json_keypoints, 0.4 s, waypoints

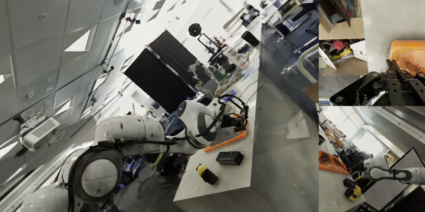R 802 24 26, 50 8 -86, -16 99 0, 3. Camera 232 -531 442, 55 83 -8, 52 -41 -75
{"arm": {"points": [742.7, 15.1, 130.1, 804.3, 13.0, 26.5, 800.6, 35.6, 26.4]}}

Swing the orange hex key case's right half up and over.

{"arm": {"points": [742.3, 25.1, 141.9, 805.0, 15.5, 39.6, 801.8, 35.2, 37.7]}}
